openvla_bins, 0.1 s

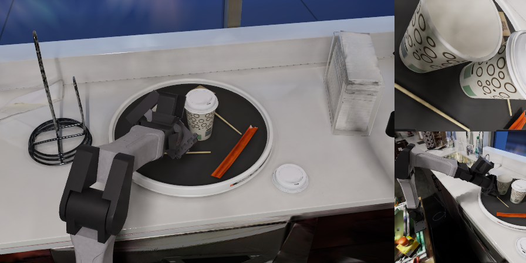R -19 36 1259, 12 -4 99, 72 -69 -11, 17. Camera 965, 0 -74 -67

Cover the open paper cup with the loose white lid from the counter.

136 131 126 131 132 141 97
